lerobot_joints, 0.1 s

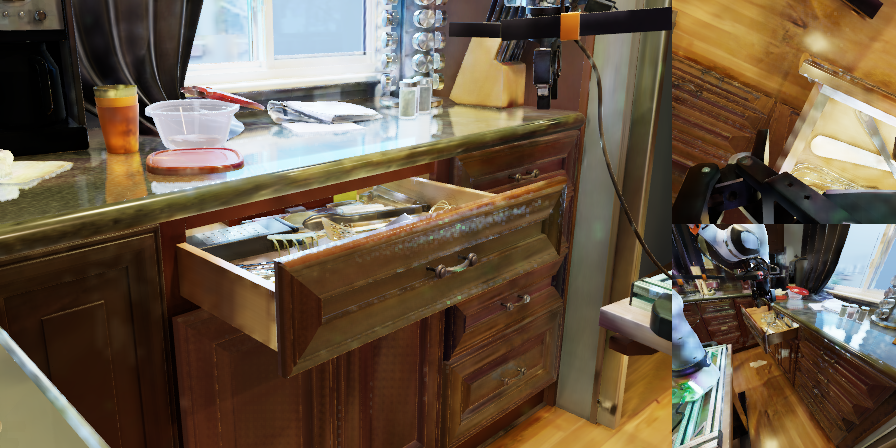R joints 15 -27 13 -150 0 122 -6, 165 -335 93, -10 1 -99, 84 53 -8, 87. Camera 1118 450 245, -52 -80 -30, -84 54 0
{"j1.pos": 15.4, "j2.pos": -27.4, "j3.pos": 13.3, "j4.pos": -150.4, "j5.pos": 0.3, "j6.pos": 122.0, "j7.pos": -5.8, "grip.pos": 99}

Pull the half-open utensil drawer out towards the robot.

{"j1.pos": 23.2, "j2.pos": -24.9, "j3.pos": 15.4, "j4.pos": -150.4, "j5.pos": 2.6, "j6.pos": 126.0, "j7.pos": -17.2, "grip.pos": 99}
